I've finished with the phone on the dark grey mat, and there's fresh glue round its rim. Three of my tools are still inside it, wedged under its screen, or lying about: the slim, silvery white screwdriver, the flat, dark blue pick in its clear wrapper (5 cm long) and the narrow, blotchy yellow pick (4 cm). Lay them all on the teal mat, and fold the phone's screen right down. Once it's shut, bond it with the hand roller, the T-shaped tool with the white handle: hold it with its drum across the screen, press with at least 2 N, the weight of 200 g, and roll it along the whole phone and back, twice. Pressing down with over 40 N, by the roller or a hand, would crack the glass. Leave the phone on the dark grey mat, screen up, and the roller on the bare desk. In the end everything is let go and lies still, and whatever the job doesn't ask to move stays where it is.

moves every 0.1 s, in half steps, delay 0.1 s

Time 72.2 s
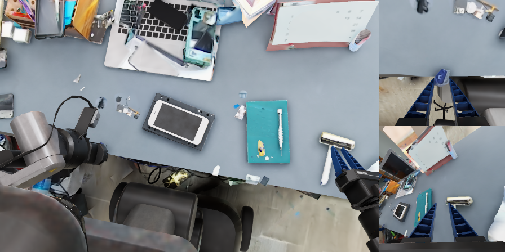C580 R563695259475557578585552490029e553608165 L408714256500600500598500483035e352632227

L542460534514532494500
L548466532514532494500
L560478530514530490500
L565488527514528490500
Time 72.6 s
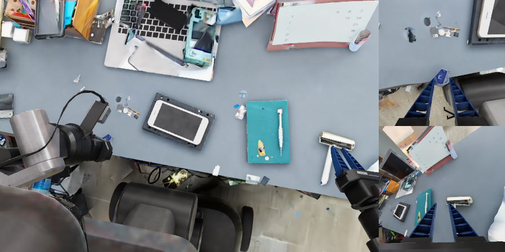C580 R563695259475557578585552490029e553608165 L416707262505599510592499462035e353632232

L567492526512528489500e517502545
L567494526512528489500e517496554
L563494526513528492500
L564494524511528491500
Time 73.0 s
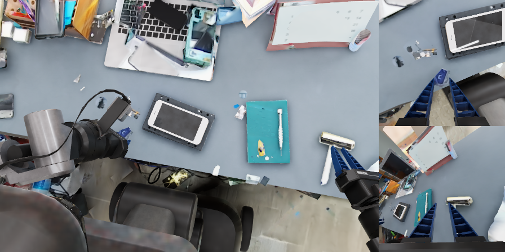C580 R563695259475557578585552490029e553608165 L429705267515597516582496444035e357633240

L567494526512528489500
L565494525512526489500
L566494523512526489500e522496543
L566496523512528489500e523494545
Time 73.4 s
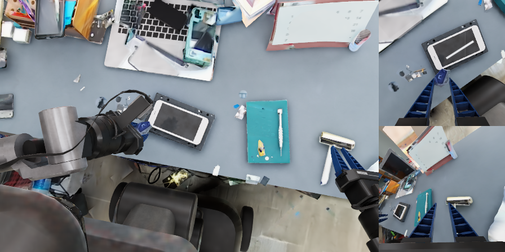C580 R563695259475557578585552490029e553608165 L443704272527594520569496428035e362634246

L565496521513528492500
L566496517511526491500
L571496514510526488500
L569498514509524490500
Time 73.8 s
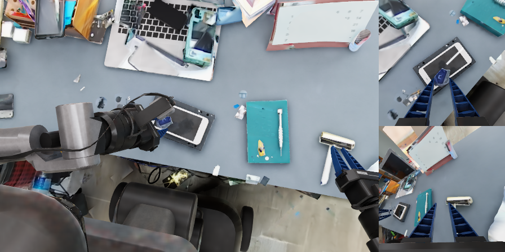C580 R563695259475557578585552490029e553608165 L457703276538590522553498415035e367634253

L568500509506520489500
L569500507504516489500
L568500505504516489500
L571500502504516489500
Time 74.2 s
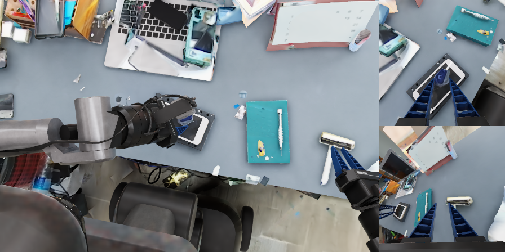C580 R563695259475557578585552490029e553608165 L471703278548585520540498408035e375634257

L569502501503514490500
L570502497503514490500
L570502497504516489500
L568504497502516488500
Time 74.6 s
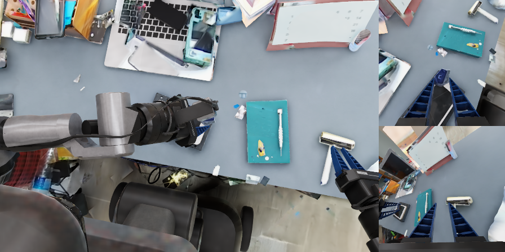C580 R563695259475557578585552490029e553608165 L486703278557581516530498405035e383635259

L568504498501514490500e547506503
L570504497503514490500e550504501
L570502497504514489500
L568502498503516490500
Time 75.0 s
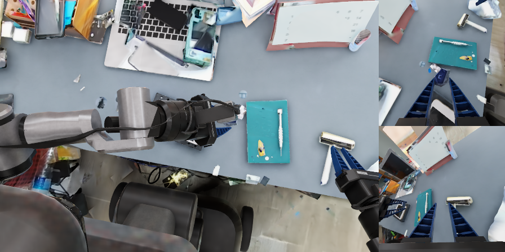C580 R563695259475557578585552490029e553608165 L500704277565576511519498402035e393636261

L563502499503514490500
L555500499503512490500
L543504497502510494500
L523502501
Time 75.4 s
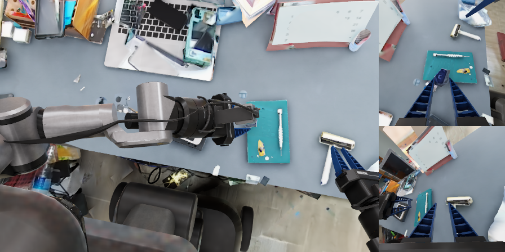C580 R563695259475557578585552490029e553608165 L512705276570571505509499400035e402634263

L516504501501502498500
L519510500501504496500
L521510498
L517508499501504498500e521486513
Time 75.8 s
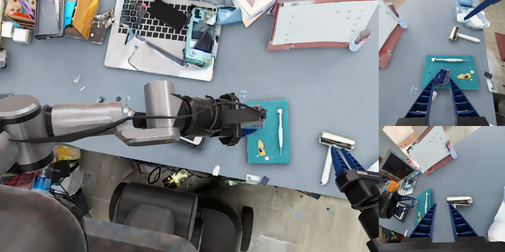C580 R563695259475557578585552490029e553608165 L516706276572569504506500400035e406633264

L513506498e519484514
L506504502
L502506501
L502508501
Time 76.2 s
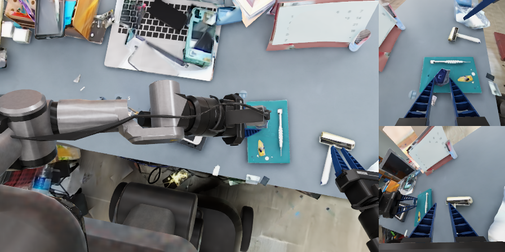C580 R563695259475557578585552490029e553608165 L518707276573569503504500400035e409631265

L500512500
L502510501
L500508500
hold
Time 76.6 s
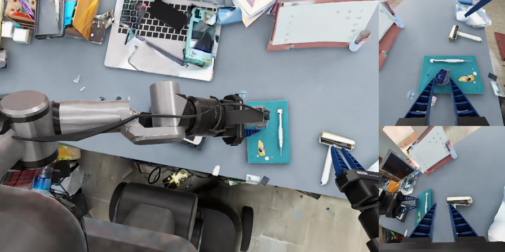C580 R563695259475557578585552490029e553608165 L518709276573569503504500400035e410631265

hold
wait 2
L503504499
L503506499
L502504501
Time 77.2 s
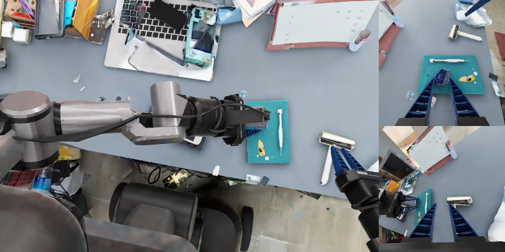C580 R563695259475557578585552490029e553608165 L518710276573569503504500400035e411631265

hold
L502500501500500500518
L500500500500500500518
L500498500500500500510
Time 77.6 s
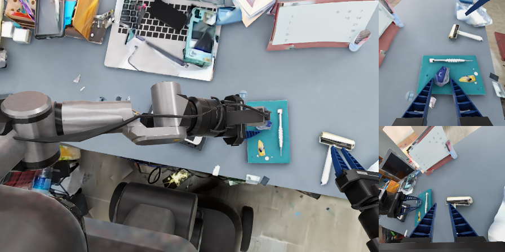C580 R563695259475557578585552490029e553608165 L519710276573569503504499400046e411631265

hold
hold
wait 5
R504526493 L487486500
R508552488 L475470500
